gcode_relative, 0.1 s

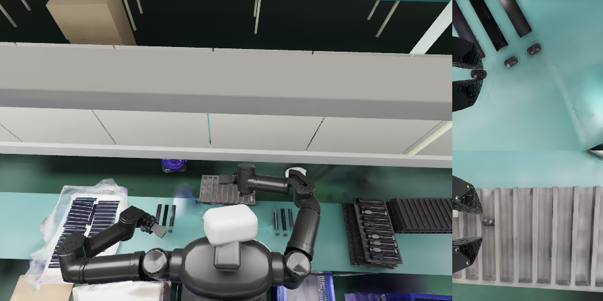R 450 -76 110, 11 0 -99, 99 -1 11, 31. L 228 415 41, 1 0 -100, -87 50 -1, 12. Camera -83 7 1436, 52 1 -85, 3 -100 1

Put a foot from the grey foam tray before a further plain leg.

T1 G91 G1 X0.2 Y0.3 Z-6.2 A0.0 B0.0 C0.0 S32.2
T2 G91 G1 X-0.3 Y0.2 Z-2.9 A0.0 B0.0 C0.0 S0.0
